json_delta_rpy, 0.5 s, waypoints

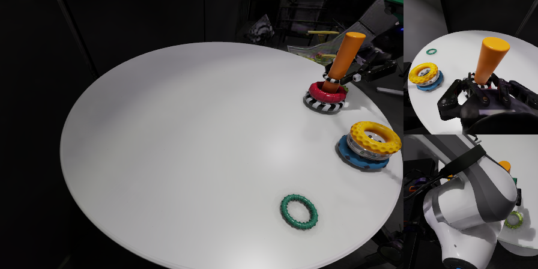R 566 -8 94, 22 83 -51, 97 -24 2, 61. Camera 282 515 359, 63 -28 -72, -42 -91 -1

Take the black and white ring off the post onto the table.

{"arm": {"position": {"x": -11.8, "y": 6.4, "z": 123.4}, "rotation": {"roll": 0.7, "pitch": 1.1, "yaw": -0.1}, "grip": 0.51}}
